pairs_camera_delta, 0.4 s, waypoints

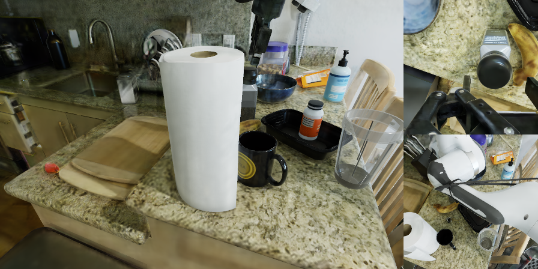R 148 -219 668, -11 75 65, -9 64 -76, 70. Camera 373, -2 -85 -53

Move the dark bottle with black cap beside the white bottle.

position x=-6 y=+43 z=+34 rotation rx=+0.0 ry=-0.3 rz=-0.2 grip=+7
